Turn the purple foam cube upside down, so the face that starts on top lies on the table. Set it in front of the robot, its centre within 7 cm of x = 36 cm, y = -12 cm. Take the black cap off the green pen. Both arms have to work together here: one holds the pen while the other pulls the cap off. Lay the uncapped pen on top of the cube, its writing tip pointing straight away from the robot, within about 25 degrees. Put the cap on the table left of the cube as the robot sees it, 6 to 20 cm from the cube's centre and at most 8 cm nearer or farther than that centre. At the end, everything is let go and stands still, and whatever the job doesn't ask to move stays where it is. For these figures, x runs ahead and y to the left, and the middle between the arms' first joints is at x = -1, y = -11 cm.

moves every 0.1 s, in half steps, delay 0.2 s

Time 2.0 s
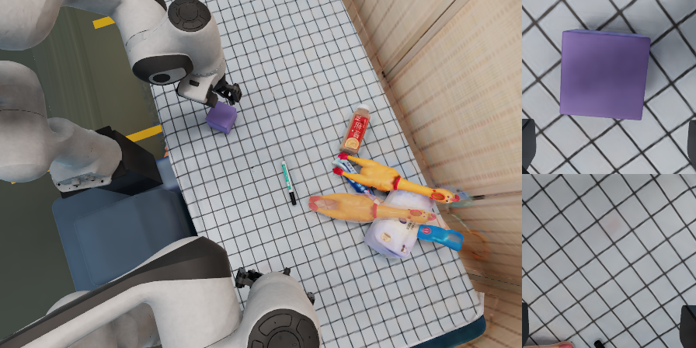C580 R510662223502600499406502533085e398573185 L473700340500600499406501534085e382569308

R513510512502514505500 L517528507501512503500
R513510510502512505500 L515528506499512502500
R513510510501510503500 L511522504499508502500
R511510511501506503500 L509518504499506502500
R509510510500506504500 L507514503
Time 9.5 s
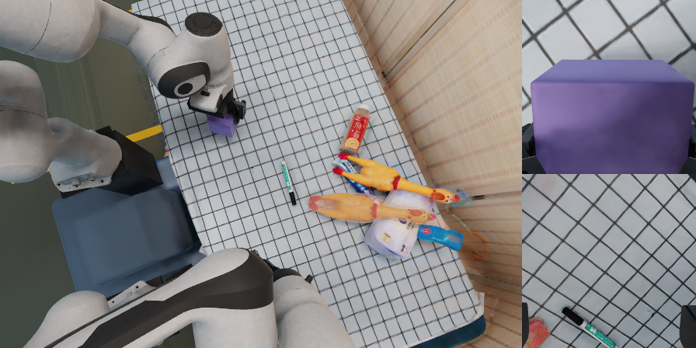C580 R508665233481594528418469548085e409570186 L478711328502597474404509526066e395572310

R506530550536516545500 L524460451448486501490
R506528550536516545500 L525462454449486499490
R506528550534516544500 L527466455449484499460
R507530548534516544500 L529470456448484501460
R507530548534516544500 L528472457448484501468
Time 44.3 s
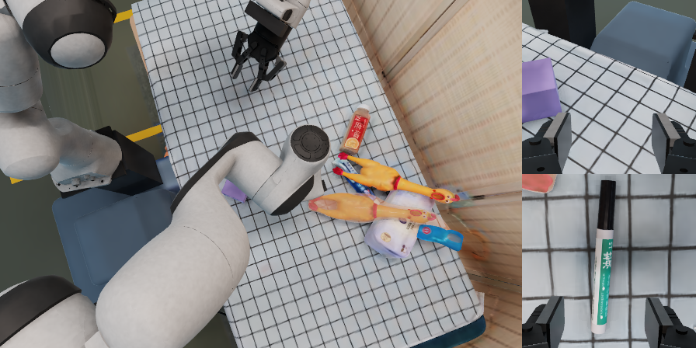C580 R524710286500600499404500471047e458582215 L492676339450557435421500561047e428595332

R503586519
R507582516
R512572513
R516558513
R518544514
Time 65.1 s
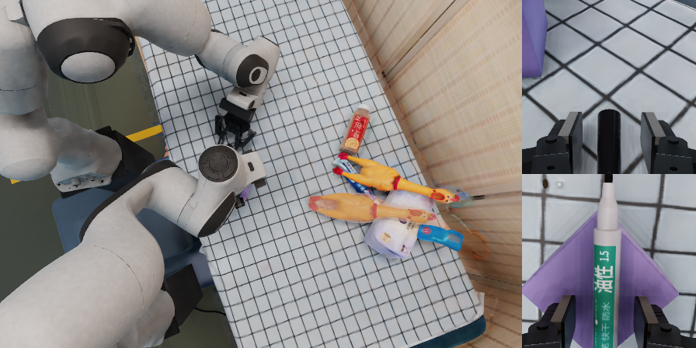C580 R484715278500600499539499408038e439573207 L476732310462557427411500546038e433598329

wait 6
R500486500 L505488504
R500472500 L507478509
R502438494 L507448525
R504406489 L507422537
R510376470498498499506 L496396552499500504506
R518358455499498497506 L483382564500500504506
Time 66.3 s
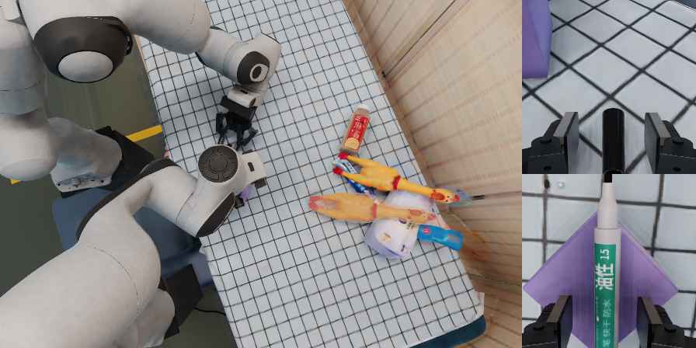C580 R484713278499600500538500407038e436572206 L478729312463558427411501546038e432597328

R516372455499496497521 L475398561502502505521
R513396458501496498516 L471420551502502505516
R502436475502496501515 L475454531504502506515
R493468486502496505500 L479482515503502508500
R487490495503496508500 L479498504503502510500
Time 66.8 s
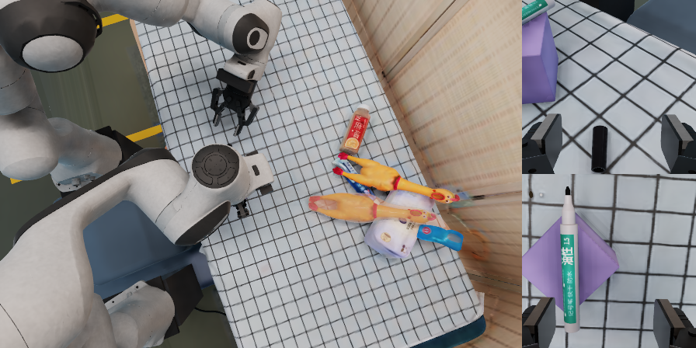C580 R489692271503600498537497407058e417570199 L478711321465557426411503545058e424590328

R484500498503496510500 L478504502503504510500
R486500498503496508500 L480504503503504510500
R487498499503496508500 L480504503503504510500
R489496500502496505500 L485504500501502507500
R494496500 L491502501
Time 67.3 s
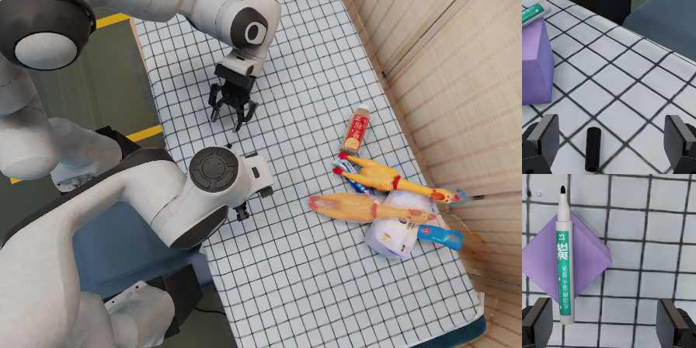C580 R488690270501600498538498408059e413570197 L476709322463557427411501546060e423589328

R498496499 L496502500
R500494500
R500494500
R500496500
hold
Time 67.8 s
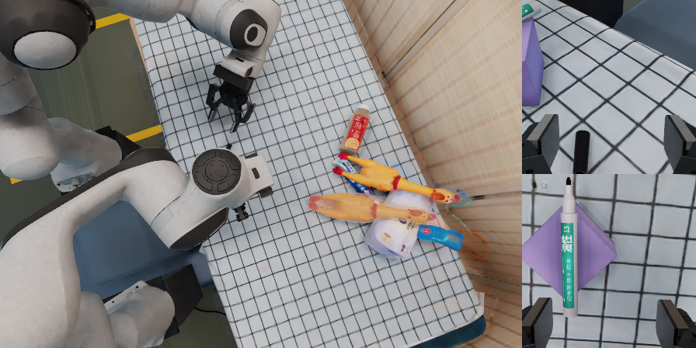C580 R487690270500600499539499408059e413570197 L475709322462557427411499546060e423589328

hold
hold
hold
hold
hold
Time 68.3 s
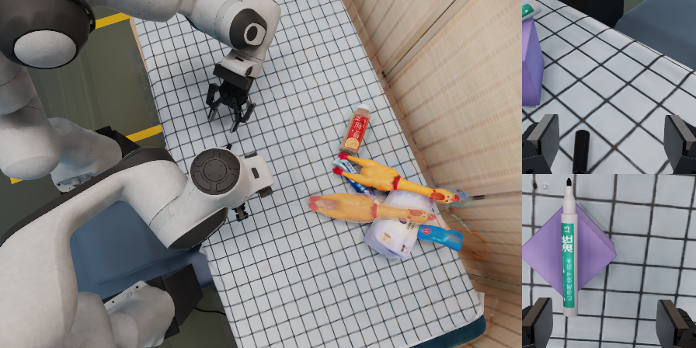C580 R487690270500600499539499408059e413570197 L475709322462557427411499546060e423589329

hold
hold
hold
hold
hold
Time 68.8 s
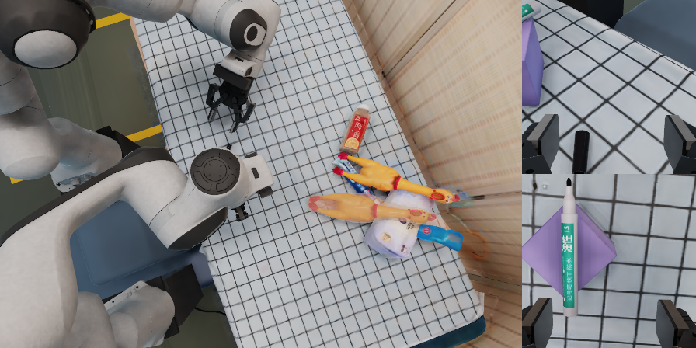C580 R487690270500600499539499408059e413570197 L475709322462557427411499546060e423589329

hold
hold
hold
hold
hold
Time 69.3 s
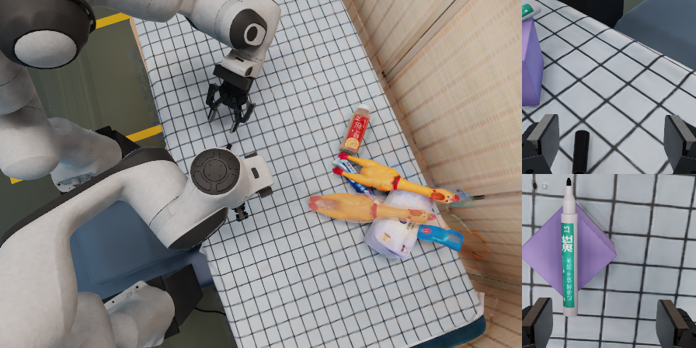C580 R487690270500600499539499408059e413570197 L475709322462557427411499546060e423589329

done
